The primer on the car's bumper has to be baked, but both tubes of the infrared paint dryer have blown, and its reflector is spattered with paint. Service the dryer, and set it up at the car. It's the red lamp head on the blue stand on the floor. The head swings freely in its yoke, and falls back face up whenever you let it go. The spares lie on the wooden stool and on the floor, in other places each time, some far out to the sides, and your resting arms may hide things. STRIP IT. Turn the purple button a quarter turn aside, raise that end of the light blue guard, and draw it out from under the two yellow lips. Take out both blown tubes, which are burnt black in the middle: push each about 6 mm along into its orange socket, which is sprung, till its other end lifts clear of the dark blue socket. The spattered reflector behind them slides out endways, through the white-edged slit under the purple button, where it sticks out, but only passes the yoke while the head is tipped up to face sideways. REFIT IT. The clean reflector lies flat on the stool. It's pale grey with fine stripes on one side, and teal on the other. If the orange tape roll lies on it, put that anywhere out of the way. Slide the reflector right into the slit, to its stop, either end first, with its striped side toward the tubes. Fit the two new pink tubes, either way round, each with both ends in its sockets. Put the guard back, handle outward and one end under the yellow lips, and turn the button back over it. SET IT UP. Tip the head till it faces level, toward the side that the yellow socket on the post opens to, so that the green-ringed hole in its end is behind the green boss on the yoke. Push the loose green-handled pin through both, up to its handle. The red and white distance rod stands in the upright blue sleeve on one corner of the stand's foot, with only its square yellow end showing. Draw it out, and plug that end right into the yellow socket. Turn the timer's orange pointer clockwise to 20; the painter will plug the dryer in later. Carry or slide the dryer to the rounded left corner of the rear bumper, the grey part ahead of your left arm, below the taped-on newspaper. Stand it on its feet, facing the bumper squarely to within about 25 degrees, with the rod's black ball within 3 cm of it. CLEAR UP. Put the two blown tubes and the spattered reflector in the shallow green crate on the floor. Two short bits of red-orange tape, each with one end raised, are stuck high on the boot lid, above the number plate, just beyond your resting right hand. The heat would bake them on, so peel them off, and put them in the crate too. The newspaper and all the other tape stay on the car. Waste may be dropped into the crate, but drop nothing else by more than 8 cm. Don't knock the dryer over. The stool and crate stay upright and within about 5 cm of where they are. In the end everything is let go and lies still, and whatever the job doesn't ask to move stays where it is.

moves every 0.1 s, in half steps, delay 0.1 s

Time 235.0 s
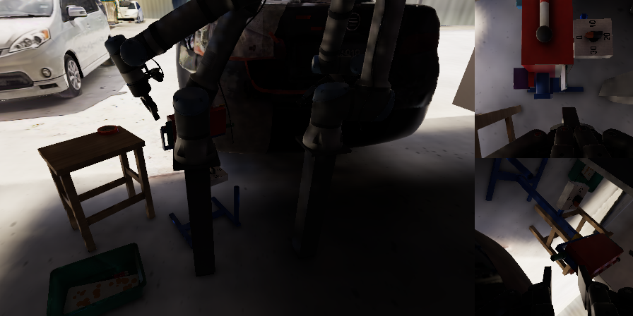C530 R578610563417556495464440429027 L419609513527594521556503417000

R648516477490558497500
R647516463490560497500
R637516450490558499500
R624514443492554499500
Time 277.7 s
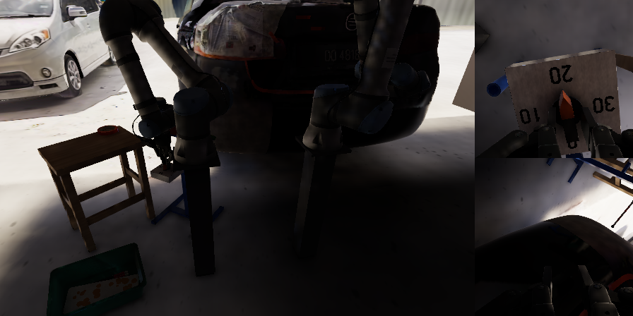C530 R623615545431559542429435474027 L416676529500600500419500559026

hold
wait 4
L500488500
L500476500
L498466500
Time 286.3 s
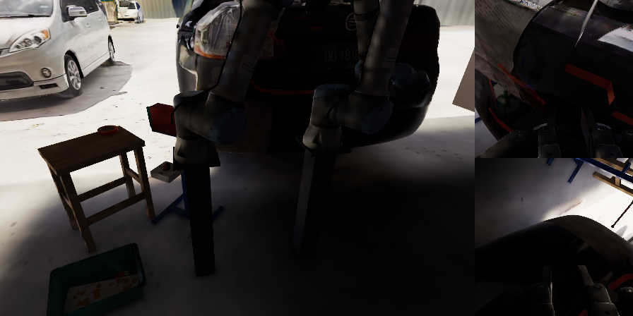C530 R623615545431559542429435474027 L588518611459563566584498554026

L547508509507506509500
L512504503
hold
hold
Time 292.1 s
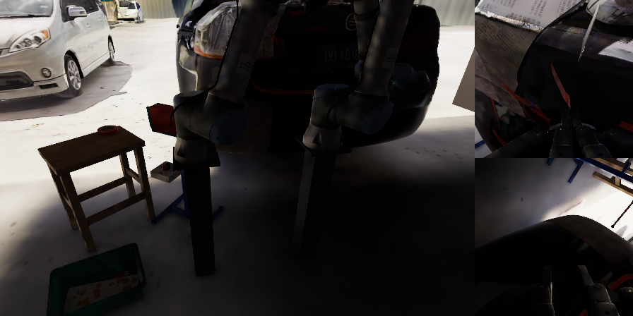C530 R623615545431559542429435474027 L578514610459559570586499551002

L430476472505498477498
L413470462507498473498
L397470450510498467498
L390474436514500464498
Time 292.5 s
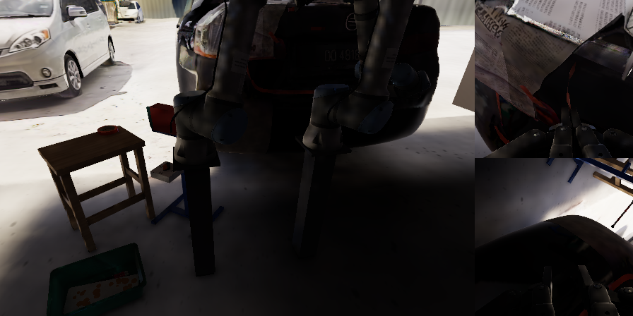C530 R623615545431559542429435474027 L563510603468562572584483552002

L384480423516500462498
L385488415518502464498
L389498408518504464498
L398508405520504467498
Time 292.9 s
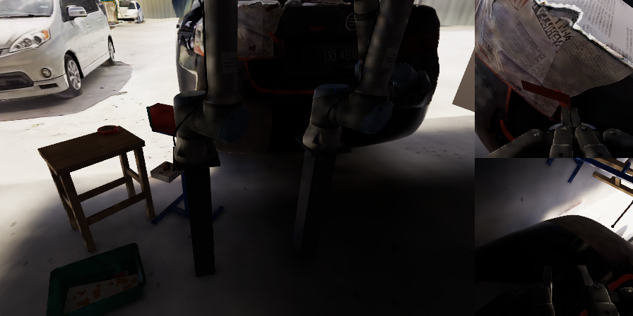C530 R623615545431559542429435474027 L545507591481560578578462549002

L411514408521504469498
L426518416519504474498
L439520429516504478498
L455518445512504484498
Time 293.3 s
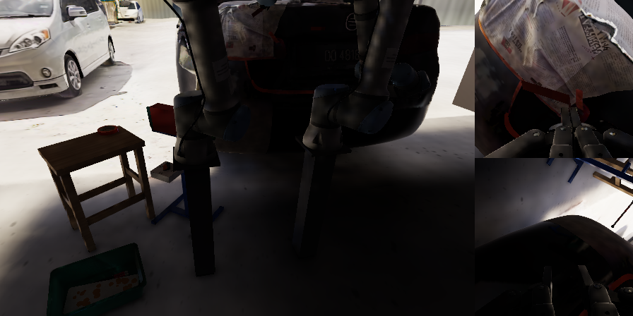C530 R623615545431559542429435474027 L530509574493552585570442541002

L474514465507502491498
L488508485
L498502496
hold
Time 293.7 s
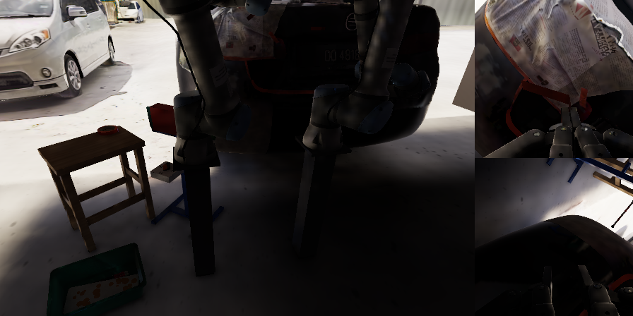C530 R623615545431559542429435474027 L525511568497549587568437538002

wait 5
L495508507
L476522519498492498498
L448546536496480496498
L415570550491468495498
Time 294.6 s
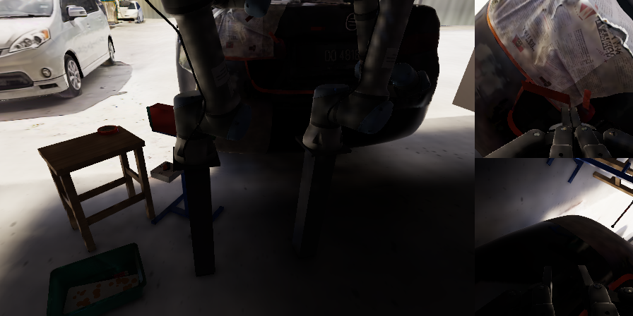C530 R623615545431559542429435474027 L521515571494550586565436541002

L382594560489458493498
L350612562487450489498
L321630557486440486498
L296642542486434484498
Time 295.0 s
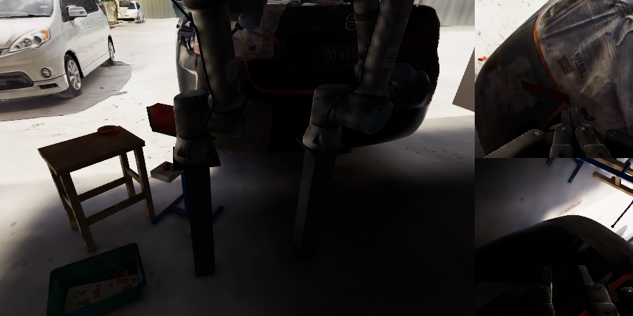C530 R623615545431559542429435474027 L496534582473558577546437563002

L277654518486426484498
L263660489486422482498
L259664456488418481498
L261662423489414479498
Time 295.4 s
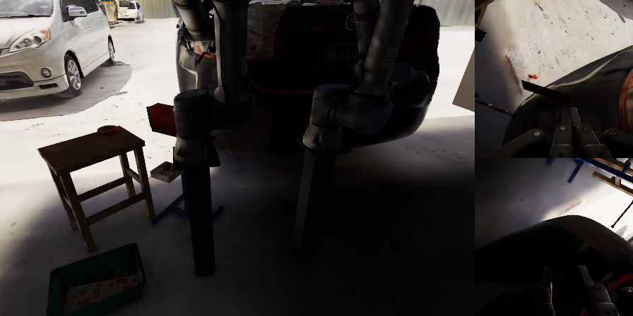C530 R623615545431559542429435474027 L460559583451567556510440580002

L276660391491412479498
L295652363492410481498
L324646341494412483498
L355634326496414482498
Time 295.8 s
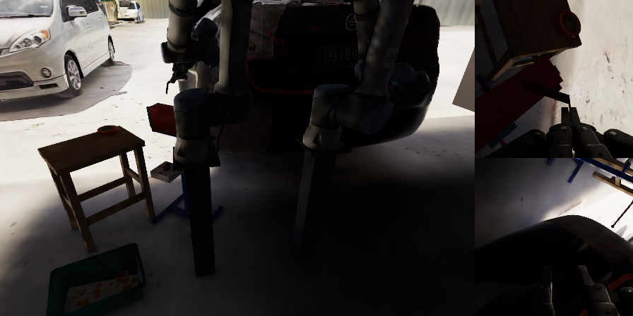C530 R623615545431559542429435474027 L421588563439576520459447574002

L386622320498418484498
L417608322498422484498
L446596333496428486498
L468578349499436488498
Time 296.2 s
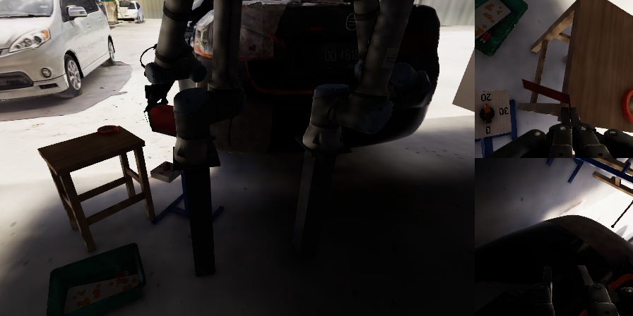C530 R623615545431559542429435474027 L400612527447583485420456540002

L487564373499446492498
L496550396499456494498
L503536425500466496498
L503520453500480498498
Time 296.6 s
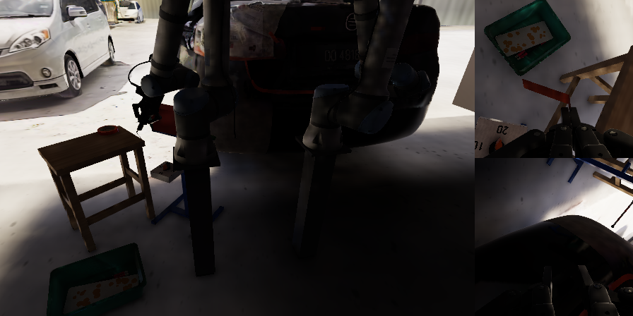C530 R623615545431559542429435474027 L398622506457585470410460515002

L502508480500490500498
L500502496
hold
hold
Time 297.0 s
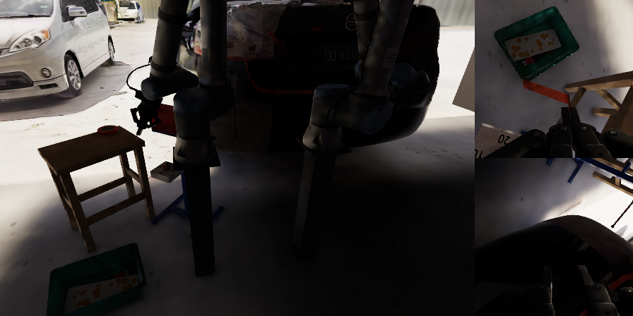C530 R623615545431559542429435474027 L399623504459585468409460511002

hold
L492500501
L478506501502496498498
L454516501503490494498
L430530500507482491498
L407546495509476489498
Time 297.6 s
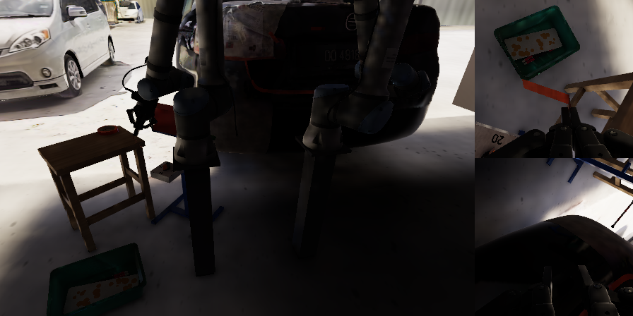C530 R623615545431559542429435474027 L393625504462587468408462507002

L387562485511472489498
L370580471513468488498
L359600452515464488498
L355622430517462488498
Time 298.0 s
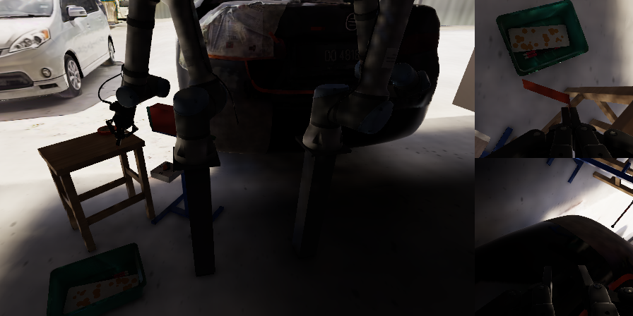C530 R623615545431559542429435474027 L373636501474591468406469488002

L359642410519460488498
L368662391521458488498
L384678373521456489498
L405690360521456491498
